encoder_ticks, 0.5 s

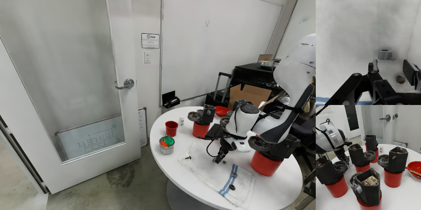R joints -13 65 21 -107 -86 164 -115, 519 156 31, 15 3 -99, 23 -97 1, 40. Camera 333 716 607, 71 -53 -46, -59 -81 2
1901,2790,2282,836,1065,3913,742,40

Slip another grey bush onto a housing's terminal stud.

1910,2820,2276,870,1041,3928,761,40
